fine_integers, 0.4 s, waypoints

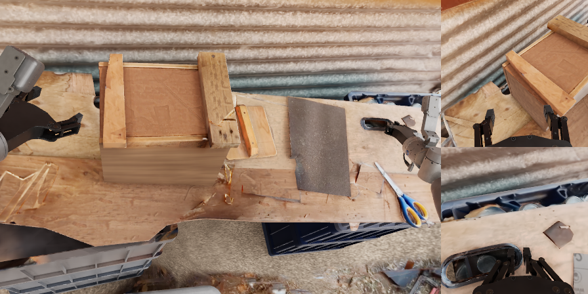R 597 -634 17, 75 -25 -61, -21 -97 13, 13. L 468 274 278, 69 -49 -53, -57 -82 1, 72. Camera 144 201 871, 38 -29 -88, -10 -96 27
59687,-63430,1724,26315,-1977,12647,1303,46769,27435,27810,24031,-7514,13254,7240

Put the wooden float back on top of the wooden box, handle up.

59886,-63451,1724,26293,-1969,12731,1404,46519,28870,28210,23780,-7858,13210,7240
